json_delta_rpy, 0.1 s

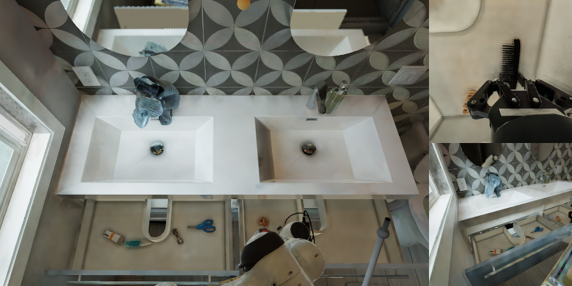R 162 -459 -250, -1 1 -100, -95 30 1, 44. Camera 86 -133 1098, 44 -11 -89, -25 -97 0

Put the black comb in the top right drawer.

{"arm": {"grip": 0.11}}
